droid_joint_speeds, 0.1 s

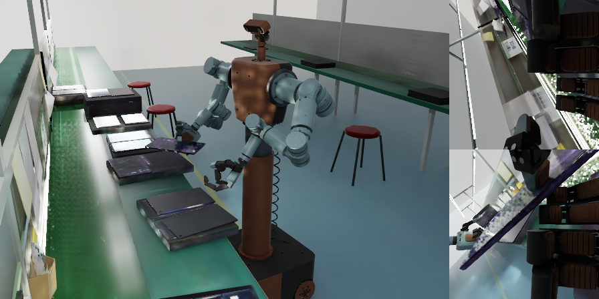R joints 115 -90 10 110 -19 -117 -6, 366 -162 155, 43 90 1, -28 12 95, 7, tips -73 -81 101, -70 -102 106, -42 -96 91, -14 -82 62, 5 -92 52. L joints -132 -59 -25 125 -16 -100 -26, 422 253 179, 69 -59 42, 37 -21 -91, 42, tips -74 77 106, -78 129 113, -55 141 112, -12 83 63, 8 91 52. Torso joints 137. Base. Camera 1188 1661 858, -48 -81 -34, -86 51 0

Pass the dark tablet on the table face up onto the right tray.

[-0.75, 0.08, -0.28, 0.08, -0.68, -0.41, 0.69, 1.00, 0.000, 0.000, 0.000, 0.000, 0.000, 0.000, 0.000, 0.000, 0.000, 0.000, 0.000, 0.000, 0.000, 0.000, 0.000, 0.00, 0.91, -0.28, 0.23, -0.67, 0.61, -0.09, 0.70, 0.000, 0.000, 0.000, 0.000, 0.000, 0.000, 0.000, 0.000, 0.000, 0.000, 0.000, 0.000, 0.000, 0.000, 0.000, 0.000, 0.000, 0.000, 0.00]
